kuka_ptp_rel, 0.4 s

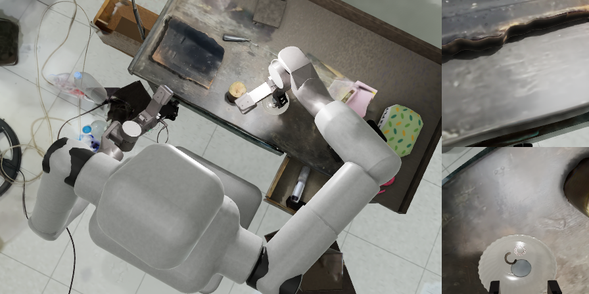R joints 95 16 -124 -76 12 -4 61, 447 -71 88, 0 0 -100, 54 84 0, 44. L joints 39 12 2 -107 -1 18 -9, 311 223 -57, 73 -19 -65, -26 -97 0, 0. Camera 67 -79 1259, 14 7 -99, 47 -88 0

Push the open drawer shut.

R: GRIP(44.6)
L: PTP_REL {A1 1.48, A2 0.03, A3 -0.02, A4 -0.40, A5 0.06, A6 -1.09, A7 0.26}
